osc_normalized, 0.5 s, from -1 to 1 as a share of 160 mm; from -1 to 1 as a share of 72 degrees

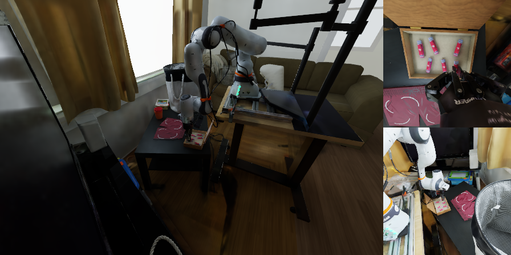R 290 338 38, -8 -1 -100, -10 100 0, 13. Camera -36 1172 744, 29 -78 -55, -94 -35 0

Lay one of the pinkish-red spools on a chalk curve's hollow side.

[0.511, 0.004, 0.245, 0.000, -0.003, -0.118, 1.00]
